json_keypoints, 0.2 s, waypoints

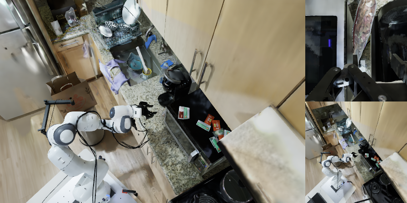R 621 59 201, 78 -35 -52, 41 91 0, 56. Camera -18 -451 1654, 40 33 -85, 66 -75 2
{"arm": {"points": [526.8, 101.0, 262.7, 605.2, 24.5, 200.7, 636.3, 94.1, 201.0]}}

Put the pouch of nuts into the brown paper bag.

{"arm": {"points": [579.6, 73.0, 236.0, 659.4, -6.4, 179.9, 691.7, 61.9, 180.0]}}
